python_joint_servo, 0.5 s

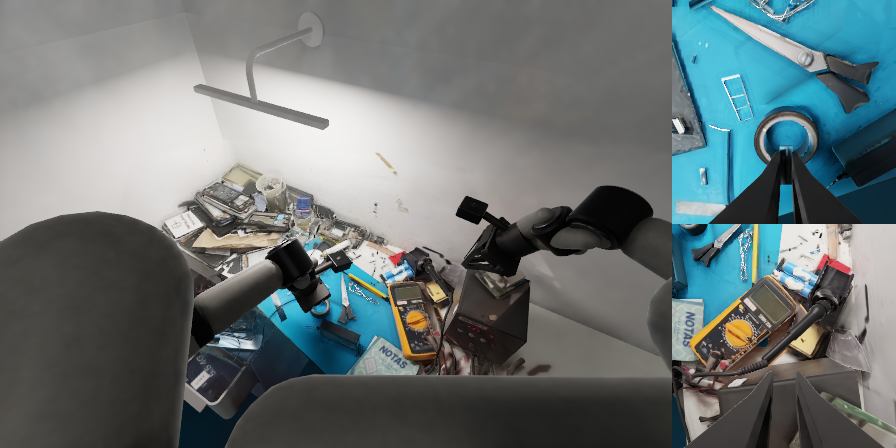R joints 6 73 3 -144 32 58 -37, 433 -204 202, 26 39 -88, 82 -57 -1, 16. L joints -10 39 -42 -115 -7 68 -37, 432 110 49, 13 -21 -97, -85 -53 0, 8. Torso joints 720. Base. Camera 65 61 680, 70 0 -71, 1 -100 0
right.servo_j([0.111, 1.278, 0.047, -2.509, 0.561, 1.019, -0.650])
right.gripper.move(0.016)
left.servo_j([-0.177, 0.675, -0.728, -2.009, -0.129, 1.179, -0.639])
left.gripper.move(0.008)
torso.move(0.720)
base.move(0.000, 0.000, 0.000)

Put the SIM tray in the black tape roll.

right.gripper.move(0.017)
left.servo_j([-0.173, 0.667, -0.728, -2.002, -0.129, 1.175, -0.636])
left.gripper.move(0.002)
